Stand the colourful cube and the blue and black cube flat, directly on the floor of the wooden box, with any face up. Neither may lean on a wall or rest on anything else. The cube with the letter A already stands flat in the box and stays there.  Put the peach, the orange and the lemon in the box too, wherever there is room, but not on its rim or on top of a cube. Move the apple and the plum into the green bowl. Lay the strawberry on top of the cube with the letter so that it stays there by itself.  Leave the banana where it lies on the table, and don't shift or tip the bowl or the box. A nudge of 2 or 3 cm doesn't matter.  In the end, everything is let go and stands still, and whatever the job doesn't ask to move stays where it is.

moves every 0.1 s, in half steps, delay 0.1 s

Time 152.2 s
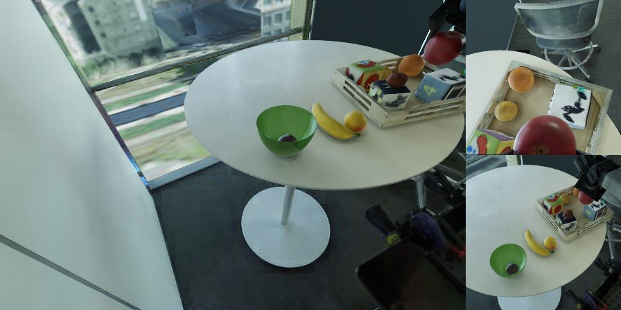C546 R628563404545568558558528423067

R413430500511458490500
R403468497504452488500
R429494498499464492500
R428496501502462495500
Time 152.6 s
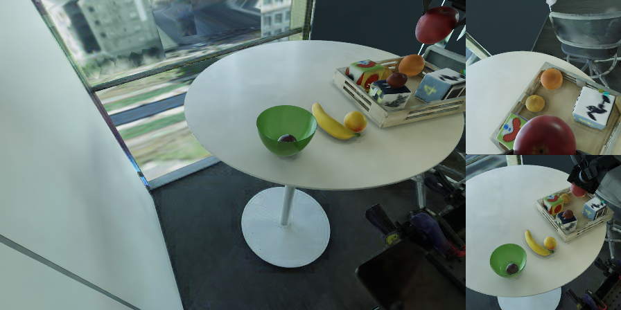C546 R614556404535564569574527438067

R422494503504460494500
R437492502505468496500
R422480496508464497500
R412478498510460498500
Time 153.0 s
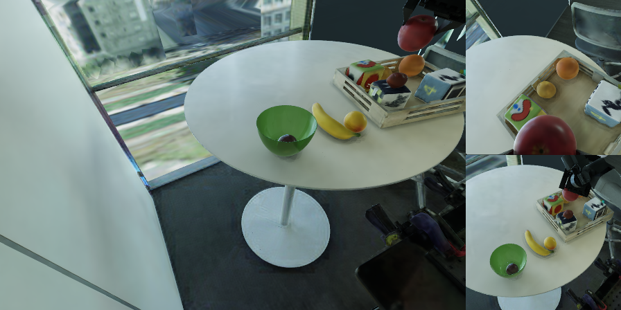C546 R606559404526564572584522450067

R433480497510468498500
R423482494508464499500
R417478489510460498500
R433470492511468500500
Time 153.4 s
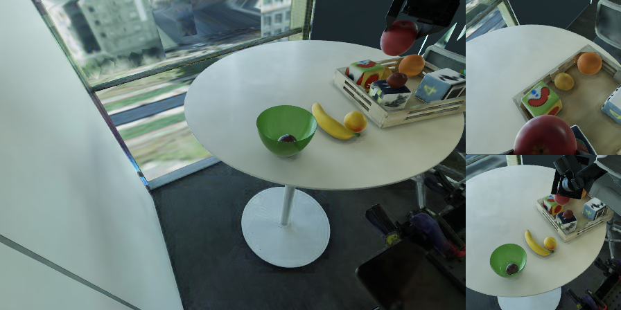C546 R596561403516564575591519464067

R423474487511462500500
R415472484510458498500
R433474486511466500500
R423474481511464500500
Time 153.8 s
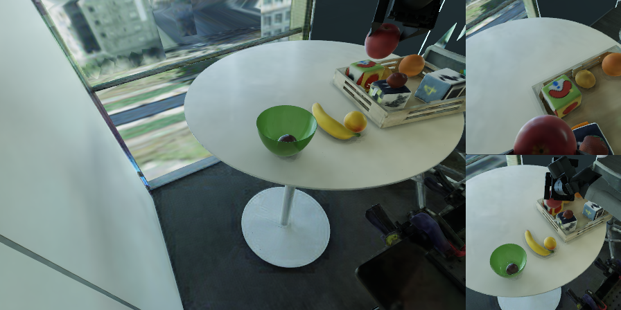C546 R585561402504563577597517481067

R416478479510460498500
R434472481509468501500
R424474479511464500500
R417478477508460499500
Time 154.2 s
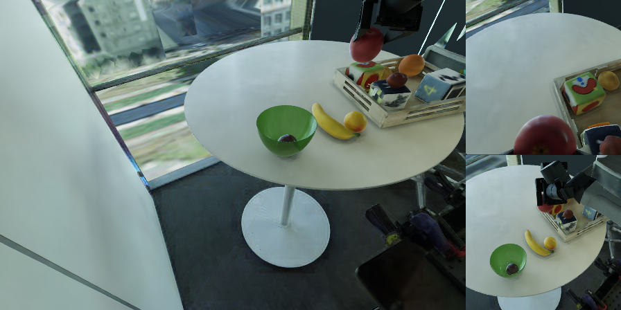C546 R575562399493563578599514497067

R432480482509466501500
R421484475508462499500
R414488474508460499500
R429490479508466499500
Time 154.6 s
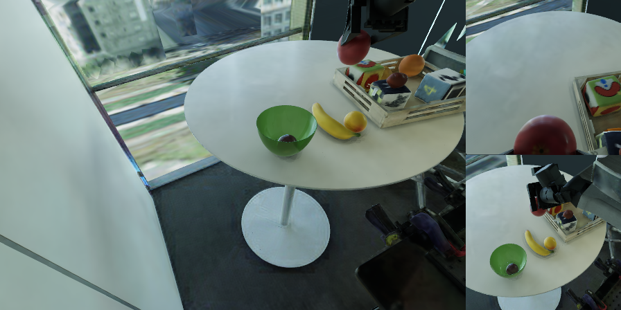C546 R566561395482562577598511514067

R418494474506464500500
R414498474508460499500
R427498480506468500500
R418496472506464500500
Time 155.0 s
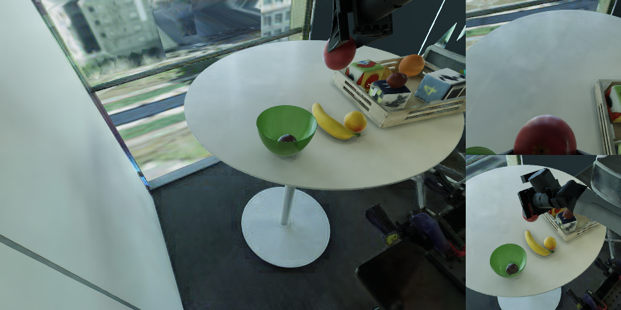C546 R556563391471562573595508531067

R414492467508460499500
R427486473509466501500
R420484467509462501500
R414482463510460503500
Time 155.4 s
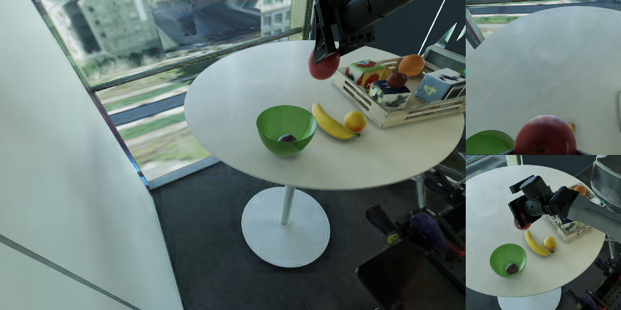C546 R547565386462563567589505546067

R428482471510466503500
R422486460509464501500
R418488455509460501500
R429486462507466502500
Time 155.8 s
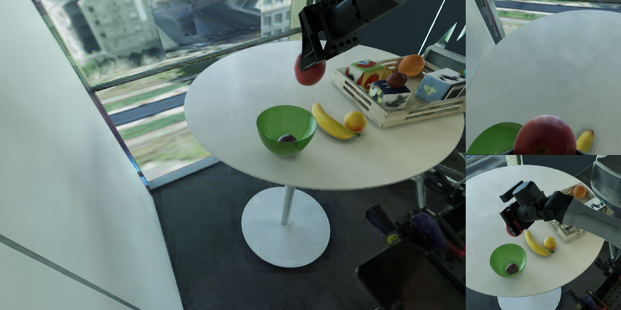C546 R537565380452563562580502560067

R427498456504464501500
R426508454503464497500
R438512459501470497500
R448538463495474493500
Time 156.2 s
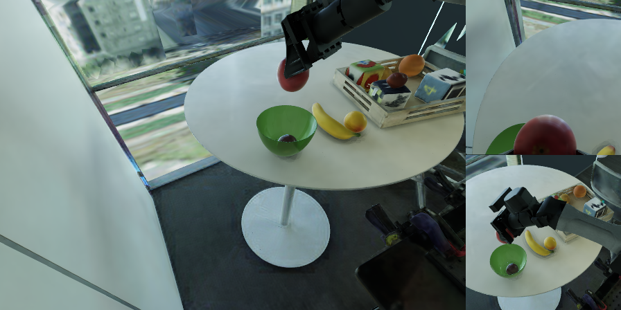C546 R526566376443561555569500572067

R462560467491480488500
R475550479492488490500
R484560486489492487500
R488560491487494488500
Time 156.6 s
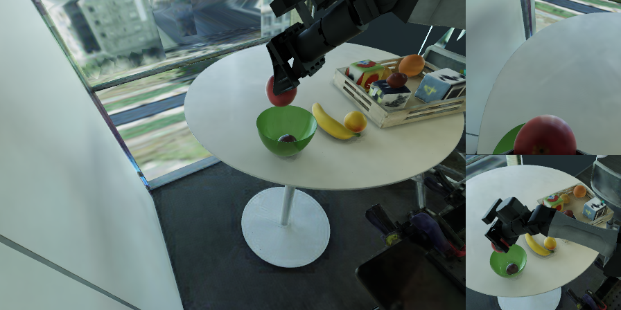C546 R522576374444567549565499576067

R490540491491496493500
R495546487490496491500
R498544488490496491500
R496542489491496493500
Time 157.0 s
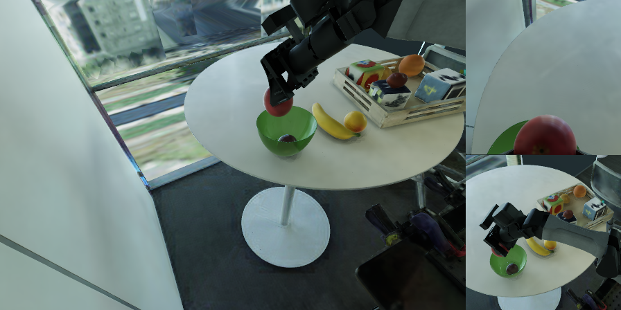C546 R521582374446570547564499577067

R496546489490496491500
R498538488491498493500
R498528488492498495500
R498522488494498496500
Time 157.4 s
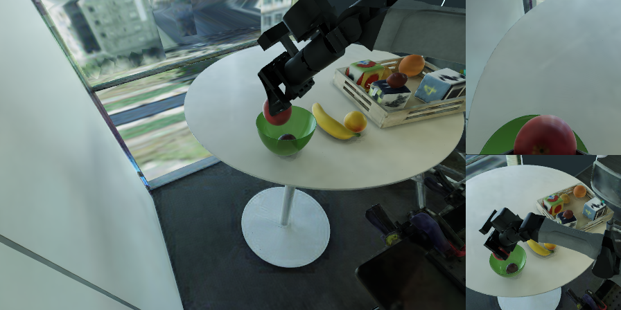C546 R521590374449574544564499577067

R496518489495498498500
R496518489495498498500
R496520489495498498500
R496524489494498496500
R496528489494498496500
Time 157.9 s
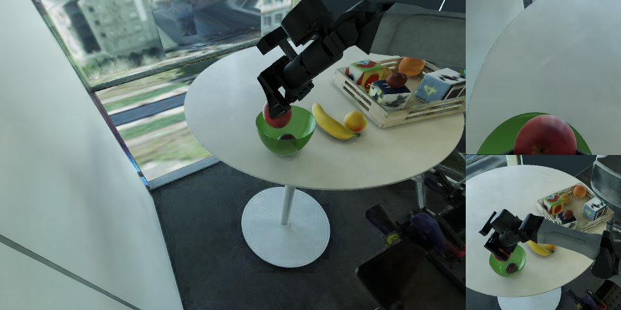C546 R521591374450575543564499577067

R496526489494498496500
R497516491495498498500
R496508489
R496506489
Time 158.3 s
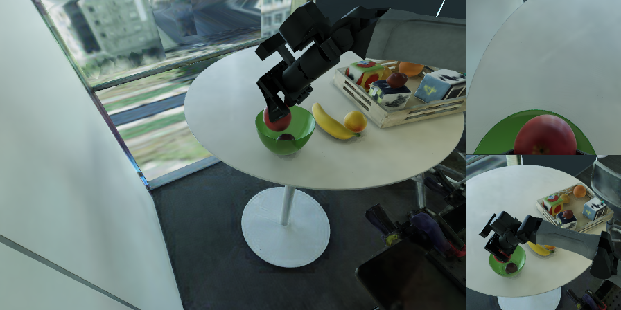C546 R521594374451576543564499577067

R496504489
R497504491
R497504491
R497502491
R497500491
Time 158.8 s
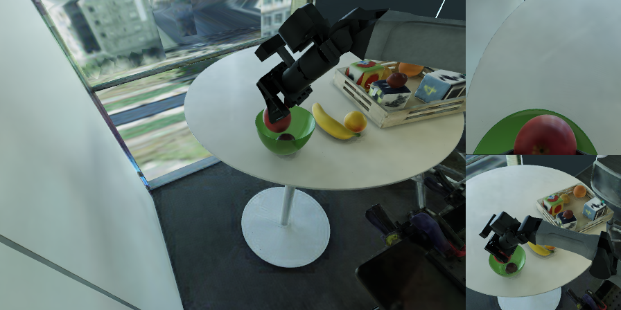C546 R521595374451577542564499577067

R497496492
R497496497
R499496498
R501494502
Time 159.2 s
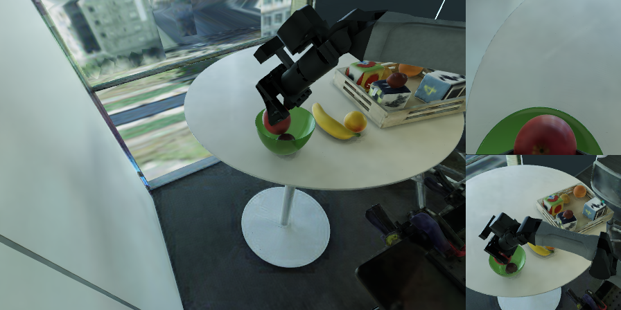C546 R521595373451577541563499578067

R501496502
R501496502
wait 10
R501496502500500500514
R501496502500500500507
R501496502500500500505
R502506499
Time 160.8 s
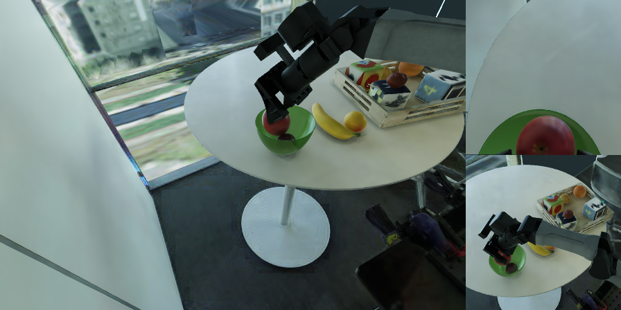C546 R520593373449576542563499578074

R505514496
R505514496
R504514499
R504512499
R503512497
R501510497
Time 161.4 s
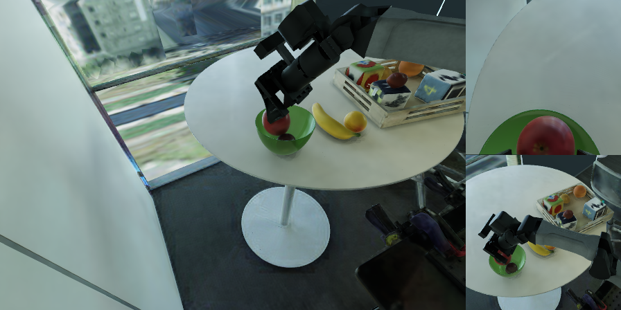C546 R520593373450576541563499578074

R500508500
R500508500
R500506500
hold
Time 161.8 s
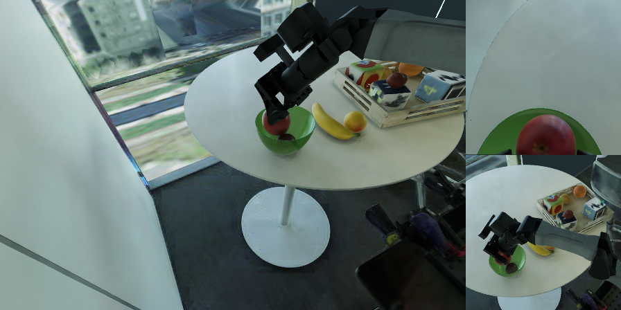C546 R520595373451577540563499578074

R501496502
R498494501
R498496501
R498496501
R501496502
R498496501
R498496501
R498496501
R501496502
R498496501
R498496501
R498496501
R500496500
R500472500504500505500
R500450500508500510500
R500420500512502515500
R500384500516502520500
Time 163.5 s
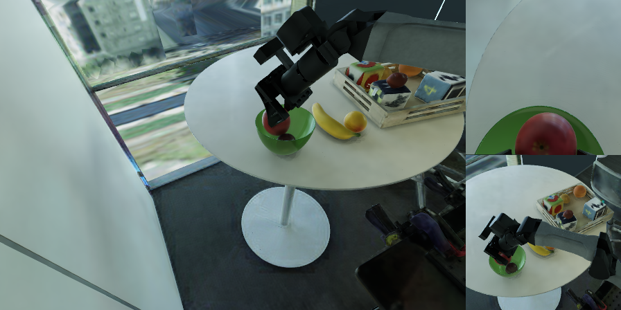C546 R522596372452579539563499578074

R515352505520512527500
R536340506518522527500
R564372511510534522500
R578410523504542516500
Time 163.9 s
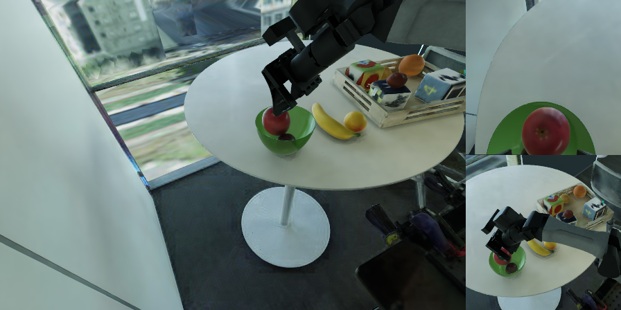C546 R525580370448573544566502575074

R566452529501536508500
R572482529496540501500
R578492523493542498500
R591490512489546498500
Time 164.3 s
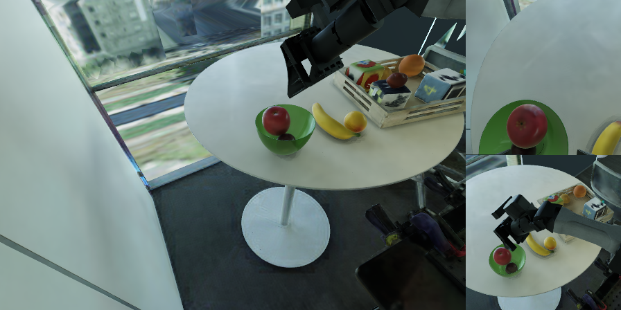C546 R534579374455574550578505563074

R602478512489548500500
R610468509490550502500
R608466505490550502500
R606474504492548501500
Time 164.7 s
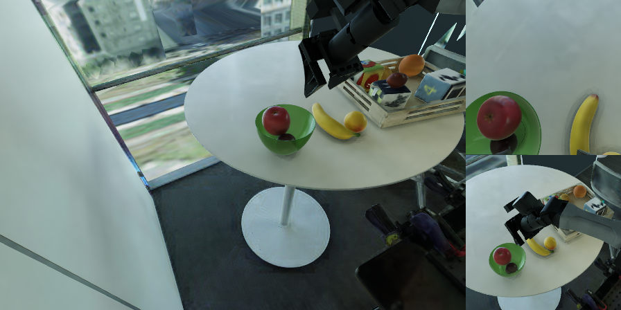C546 R548579376467578553589508544074

R603482503492546501500
R603502503494538500500
R598510505496532501500
R577506508503524503500
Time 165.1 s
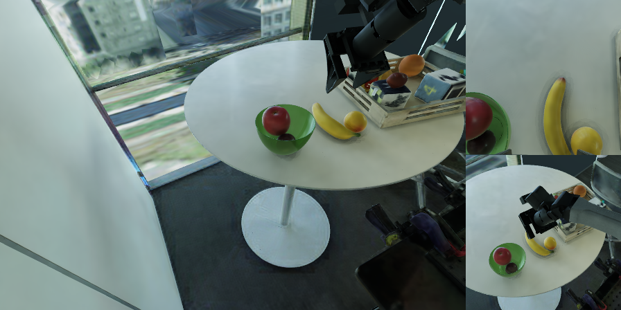C546 R563583376478583552596509526074

R553498513508516505500
R533490514513510508500
R526486512513508508500
R524484513513506506500
